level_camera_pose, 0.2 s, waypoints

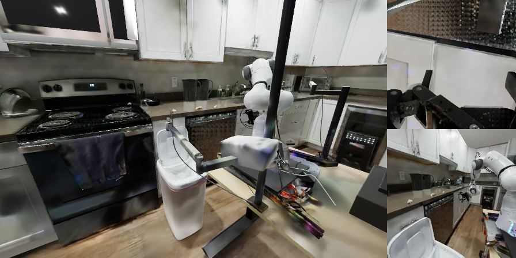R 533 438 1558, -50 38 78, -26 -92 29, 87. Camera 323, 0 34 94, 100 0 0
R633610640450538578474408529087

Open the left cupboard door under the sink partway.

R637619646455524586484403518087
